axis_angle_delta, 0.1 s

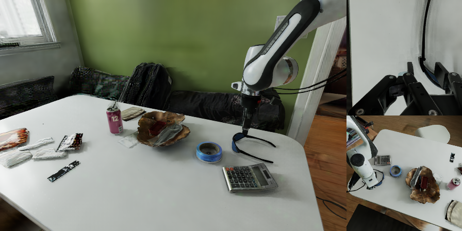R 561 -109 50, 0 1 -100, -50 87 1, 38. Camera 247 561 453, 69 -58 -44, -65 -76 -2

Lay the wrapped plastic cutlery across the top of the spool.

position: 1.6 2.7 4.4; rotation: -0.07 0.00 1.00 8.4; gripper: 3.8
